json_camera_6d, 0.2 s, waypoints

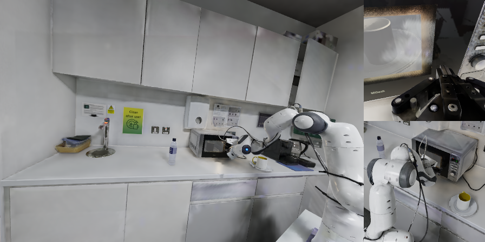R 465 303 1168, -3 28 96, 100 10 1, 0. Camera 469, 11 -99 -10
{"arm": {"position": [0.465, 0.303, 1.168], "rotation": [0.091, -0.955, 0.283, 0.995, 0.097, 0.006], "gripper": 0.000}}

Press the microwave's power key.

{"arm": {"position": [0.488, 0.290, 1.138], "rotation": [-0.150, -0.963, 0.224, 0.989, -0.147, 0.030], "gripper": 0.000}}
